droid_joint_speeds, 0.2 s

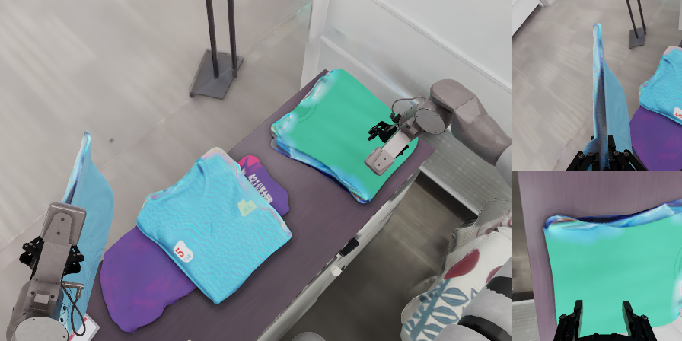R joints -20 74 5 -76 -19 -18 52, 355 -589 124, 30 0 -95, 95 3 30, 49. L joints -52 37 39 -109 -14 67 -33, 559 96 420, 69 -42 -59, -70 -58 -41, 10. Camera 142 58 1195, 32 -32 -89, -71 -71 0

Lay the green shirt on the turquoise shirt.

[0.53, -0.13, -0.48, 0.48, -0.16, -0.32, 0.11, 0.29, 0.04, 0.01, -0.05, -0.03, 0.00, 0.04, 0.04, 1.00]
